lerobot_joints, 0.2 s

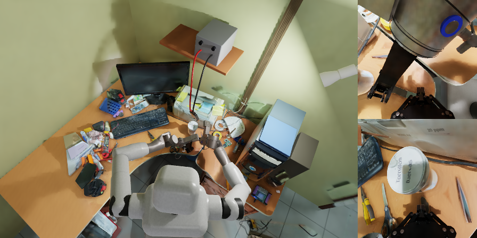R joints 29 30 -37 -80 91 44 -28, 540 -114 38, 47 46 -75, 0 -85 -52, 0. L joints -67 15 99 -71 -54 26 -21, 454 -115 33, 11 -63 -77, -99 -17 -1, 0. Camera -113 4 1356, 53 -1 -85, 2 -100 2
{"right_j1.pos": 28.8, "right_j2.pos": 30.0, "right_j3.pos": -36.8, "right_j4.pos": -80.1, "right_j5.pos": 90.6, "right_j6.pos": 43.6, "right_j7.pos": -28.2, "right_grip.pos": 0, "left_j1.pos": -66.9, "left_j2.pos": 15.0, "left_j3.pos": 99.3, "left_j4.pos": -70.8, "left_j5.pos": -54.1, "left_j6.pos": 26.4, "left_j7.pos": -20.8, "left_grip.pos": 0}

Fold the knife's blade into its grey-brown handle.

{"right_j1.pos": 28.8, "right_j2.pos": 30.0, "right_j3.pos": -36.8, "right_j4.pos": -80.1, "right_j5.pos": 90.6, "right_j6.pos": 43.6, "right_j7.pos": -28.2, "right_grip.pos": 0, "left_j1.pos": -66.3, "left_j2.pos": 15.2, "left_j3.pos": 98.6, "left_j4.pos": -70.8, "left_j5.pos": -53.7, "left_j6.pos": 26.7, "left_j7.pos": -21.0, "left_grip.pos": 0}
